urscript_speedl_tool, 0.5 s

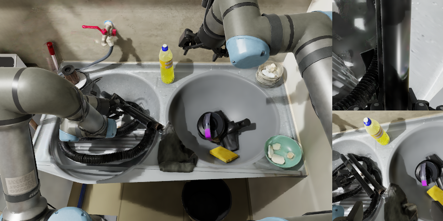R 76 568 583, -20 93 32, 97 24 -9, 87. L -237 997 682, 67 67 32, 36 -67 65, 31. Camera 996, -4 83 56, 100 5 0

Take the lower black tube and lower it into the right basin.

speedl(in_tool([-0.087, -0.075, 0.195, -0.03, -0.33, 0.04]), a=5) # right
rq_move(1) # right
speedl(in_tool([0.000, 0.000, 0.000, 0.00, 0.00, 0.00]), a=5) # left
rq_move(255) # left
